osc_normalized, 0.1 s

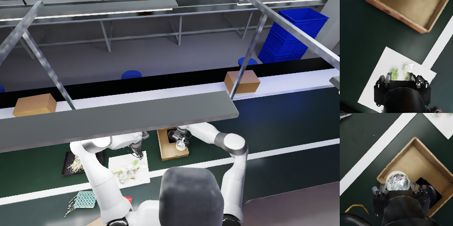R 564 -52 105, 0 -1 -100, 53 85 -1, 73. L 451 251 93, -3 2 -100, -74 -68 1, 44. Camera -71 15 1257, 63 2 -78, 4 -100 1

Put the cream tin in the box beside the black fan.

[-0.008, 0.001, -0.008, 0.002, 0.003, -0.002, 0.26, -0.057, 0.080, -0.008, 0.026, 0.023, 0.019, 0.00]
